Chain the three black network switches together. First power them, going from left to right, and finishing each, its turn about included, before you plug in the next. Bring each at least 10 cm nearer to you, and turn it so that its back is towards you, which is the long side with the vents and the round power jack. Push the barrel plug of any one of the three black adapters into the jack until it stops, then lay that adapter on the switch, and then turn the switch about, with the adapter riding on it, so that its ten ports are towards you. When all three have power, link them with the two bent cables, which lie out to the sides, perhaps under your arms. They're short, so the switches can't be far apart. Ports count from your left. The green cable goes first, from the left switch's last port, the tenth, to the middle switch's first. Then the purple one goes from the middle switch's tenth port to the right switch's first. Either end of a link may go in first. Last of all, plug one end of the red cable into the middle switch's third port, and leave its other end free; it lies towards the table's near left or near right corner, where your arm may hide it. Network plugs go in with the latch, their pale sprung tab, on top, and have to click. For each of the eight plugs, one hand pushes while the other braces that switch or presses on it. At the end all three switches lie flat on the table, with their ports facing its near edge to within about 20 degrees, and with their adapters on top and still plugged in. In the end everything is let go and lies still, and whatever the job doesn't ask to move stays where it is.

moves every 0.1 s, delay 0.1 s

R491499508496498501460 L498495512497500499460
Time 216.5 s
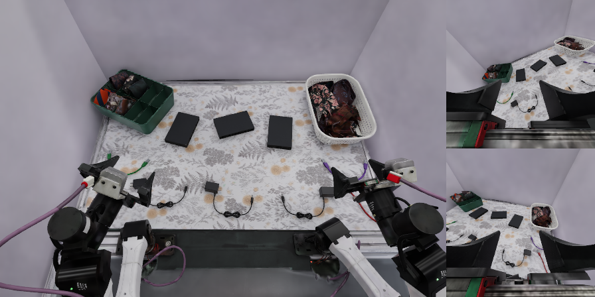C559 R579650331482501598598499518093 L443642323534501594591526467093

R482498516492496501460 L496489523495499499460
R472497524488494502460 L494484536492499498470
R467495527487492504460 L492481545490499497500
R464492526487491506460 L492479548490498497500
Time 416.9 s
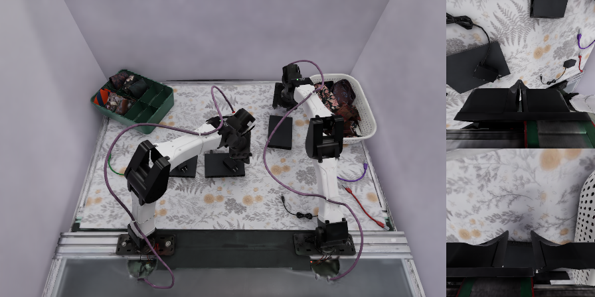C559 R563737445499586551598510484051 L518716366541589519591462482000

R500516495497500499500
R502515495497500499500
R501511496
R501505498
hold
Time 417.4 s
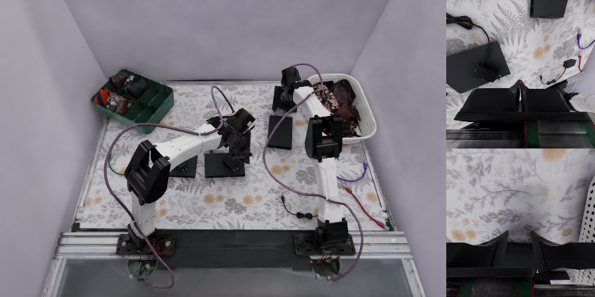C559 R563741443500587549598509484051 L518716366541589519591462482000

hold
hold
hold
R498498494 L504505508
R496497488 L508510515500499499500
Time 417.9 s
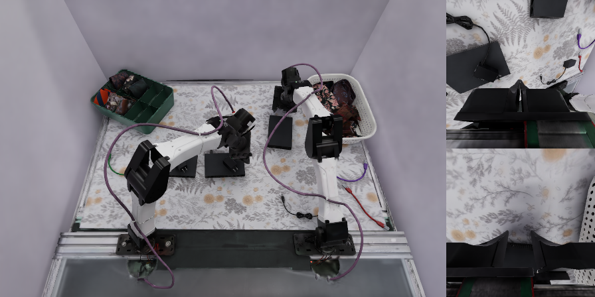C559 R563741443500587549598509484051 L518716366541589519591462482000

R496499483 L513519525499498499500
R496500480 L516533533498497500500
R495501478496500500500 L513542532496496502500
R495504475493501500500 L506538521495497502500
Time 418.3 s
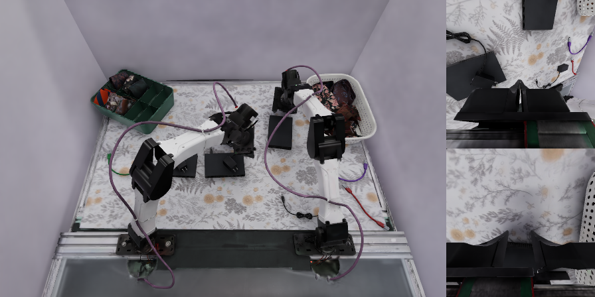C559 R563741442500585553598509485051 L523718374544587522590459483000

R495508471490501500500 L502526509496498502500
R495511465488501500500 L501515504
R495514459486501500500 L502512503
R495516457485501500500 L501513502
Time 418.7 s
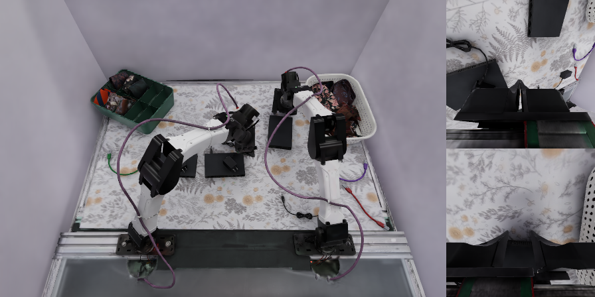C559 R563741440501585553598508485051 L523721376542588522590460485000

R496519456484502500500 L500513502
R496518451485503501500 L500513501497500501500
R496517443485504501500 L499512501497500501500
R495517434485505501500 L499509500
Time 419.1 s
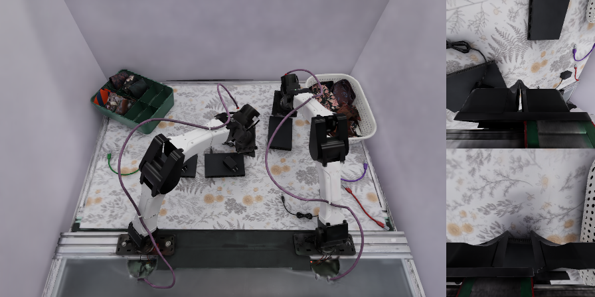C559 R563741436502584554598508483051 L523723376542588520591460485000

R494517432485506501500 L499503501
R493517433486507501500
R493516434486507501500
R493516435487508501500
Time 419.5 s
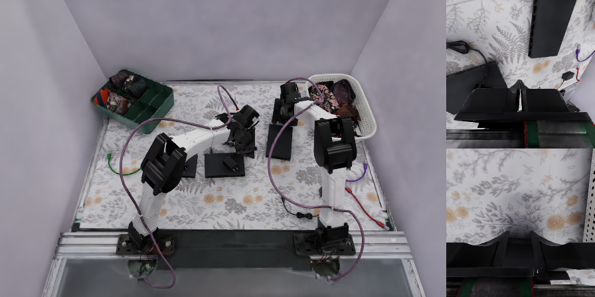C559 R561741424504585552598508480051 L523725376542589519591460486000

R494515435487508501500
R493515435487508501500
R493515435487508501500
R493515435487508501500
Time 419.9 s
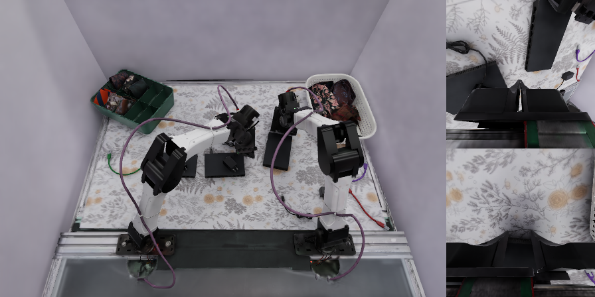C559 R559741412506585552596509474051 L523724376542589519591460486000

R493515434487508501500
R493514434487509501500
R493514435487509501500
R496511452489507500500
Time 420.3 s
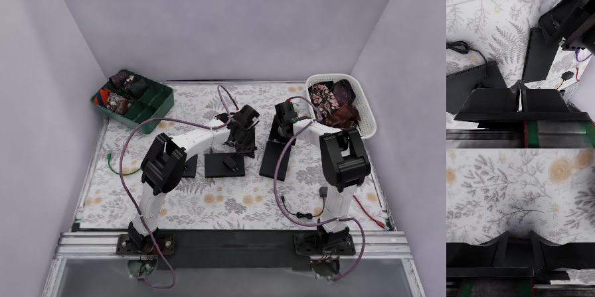C559 R557741401508585552595510469051 L523724376542589519591460486000

R500509469490506500500
R505504487492505500500
R507501496494504500500
R508498501496504500500
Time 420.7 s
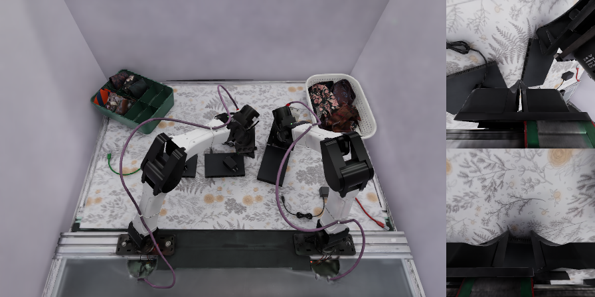C559 R556741397510586551594509467051 L523724376542589519591460486000

R506496505497504500500
R507494508499504500500
R507493511500504500500
R506492511501503501500
